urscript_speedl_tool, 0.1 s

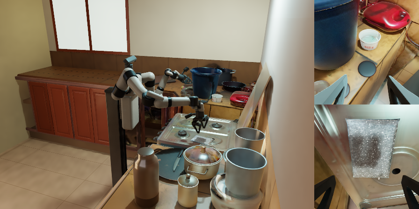R 302 718 1469, 12 99 -8, 57 0 82, 89. L 304 544 2097, 88 41 23, 25 0 -97, 53. Base. Camera 807, 0 34 94, 100 0 0

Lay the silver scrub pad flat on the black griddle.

speedl(in_tool([0.008, 0.021, 0.030, 0.00, 0.00, 0.00]), a=5) # right
rq_move(0) # right
speedl(in_tool([0.000, 0.000, 0.000, 0.00, 0.00, 0.00]), a=5) # left
rq_move(102) # left
set_base([0.000, 0.000, 0.00])
